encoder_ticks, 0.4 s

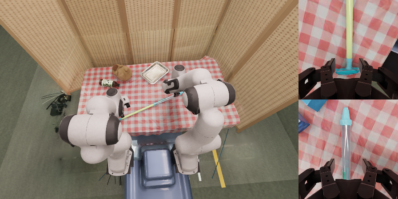R joints 6 9 1 -142 -1 151 29, 475 -186 101, 0 0 -100, -91 -41 0, 55. L joints 8 -18 -12 -175 -9 157 25, 294 246 98, 0 0 -100, -91 -42 0, 48. Camera -187 18 1212, 48 0 -88, -1 -100 -1
2122,2150,2058,435,2039,3764,2380,55,2134,1841,1914,58,1941,3831,2337,48

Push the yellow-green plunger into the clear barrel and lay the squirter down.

2126,2157,2058,438,2048,3769,2371,55,2138,1840,1911,52,1935,3835,2347,48
